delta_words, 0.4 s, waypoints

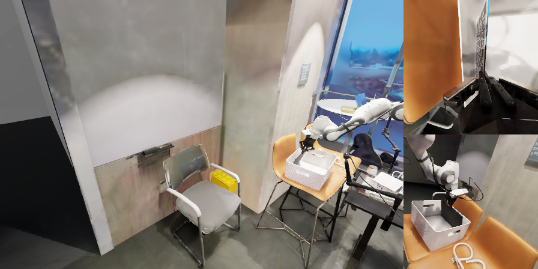R 852 854 1470, -18 97 17, 70 24 -67, 5. Camera 990, 0 42 91, 100 0 0

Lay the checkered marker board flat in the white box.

R right 7 down 15 near 4 tipaway 0 open 42
